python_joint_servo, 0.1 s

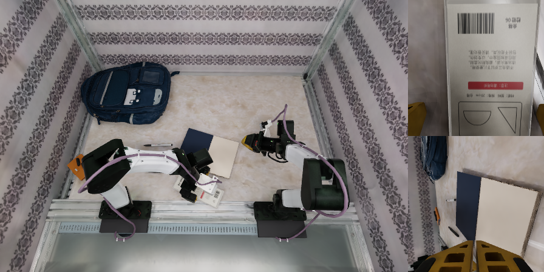R joints 0 76 27 -4 -55 35, 265 -172 101, 36 80 -48, -7 -48 -87, 0. L joints -66 94 48 -30 14 48, 93 12 27, -12 -30 -95, -91 42 -2, 92. Camera -193 -9 954, 49 1 -87, 1 -100 0
right.servo_j([-0.007, 1.329, 0.469, -0.075, -0.953, 0.611])
right.gripper.move(0.000)
left.servo_j([-1.143, 1.636, 0.832, -0.531, 0.249, 0.844])
left.gripper.move(0.092)

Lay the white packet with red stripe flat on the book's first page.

left.servo_j([-1.145, 1.653, 0.787, -0.492, 0.241, 0.835])
left.gripper.move(0.093)
